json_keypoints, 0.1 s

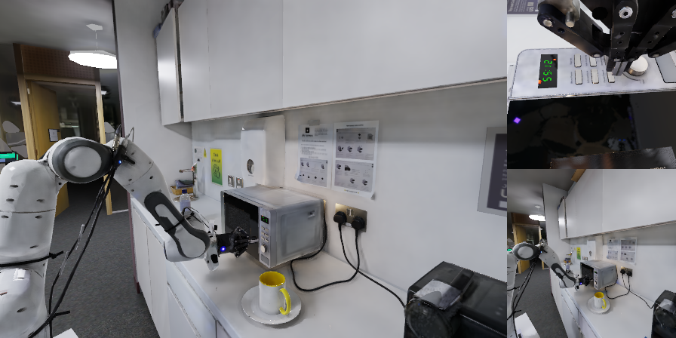R 680 -157 127, 89 -44 -7, -3 11 -99, 1. Camera -57 -754 548, 77 62 -14, 63 -78 -1
{"arm": {"points": [572.9, -104.0, 136.1, 680.4, -158.2, 137.4, 679.8, -156.1, 117.0]}}

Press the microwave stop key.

{"arm": {"points": [573.0, -106.3, 131.5, 681.4, -158.7, 135.4, 681.3, -156.6, 115.4]}}
